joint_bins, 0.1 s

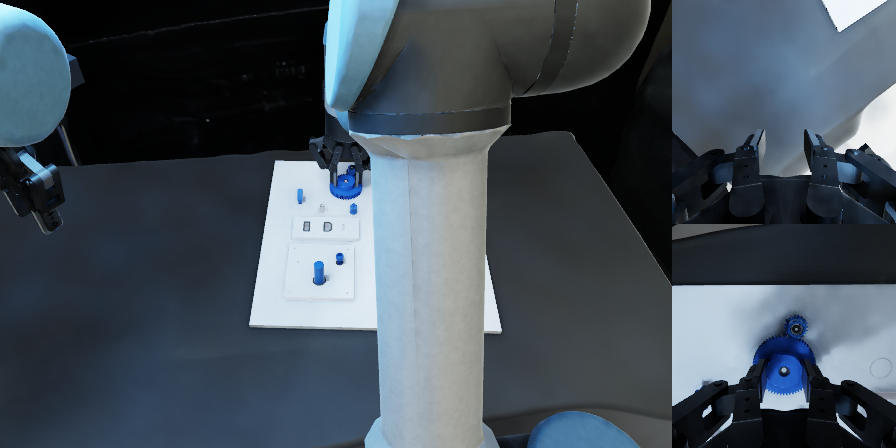R joints -183 -59 100 -131 -90 8, 621 -144 39, 0 0 -100, -19 -98 0, 31. L joints -205 -117 117 -90 -89 18, 328 247 311, 0 2 -100, -69 -72 -2, 36. Camera -124 0 723, 67 -11 -73, -16 -99 0

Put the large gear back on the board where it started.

128 126 127 131 128 128 1 128 128 128 128 128 128 107
